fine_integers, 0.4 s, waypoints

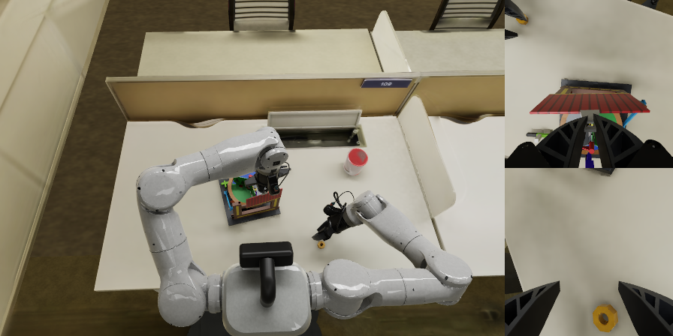R 249 -245 64, -11 61 -79, 68 -53 -51, 60. L 348 -26 291, -4 0 -100, -30 95 2, 16. Camera -106 45 1272, 48 -3 -87, -4 -100 1
24900,-24490,6444,-22959,-9526,-1824,5951,34789,-2612,29115,4692,-30649,-143,1581

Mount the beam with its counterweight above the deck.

23298,-25539,6253,-22372,-17761,-1031,4676,36545,-118,29060,3317,-31297,51,0
